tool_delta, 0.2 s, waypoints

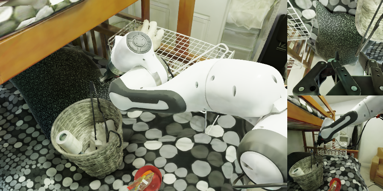R -136 608 721, -36 79 51, -70 13 -70, 46. Camera 1000, 0 70 71, 100 0 0

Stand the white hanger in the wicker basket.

R534493463511495474499
